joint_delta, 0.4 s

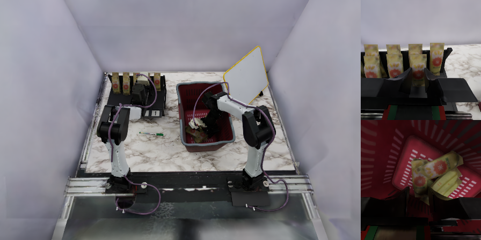R joints 26 112 80 -66 -28 -95, 272 -115 50, -33 37 -87, 85 51 -11, 51. L joints -10 115 60 48 -7 -2, 552 221 131, 99 -7 -12, -7 -100 1, 31. Camera -170 39 957, 50 -1 -87, -1 -100 0

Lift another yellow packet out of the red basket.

R497522500510499484486 L512508534452508489495
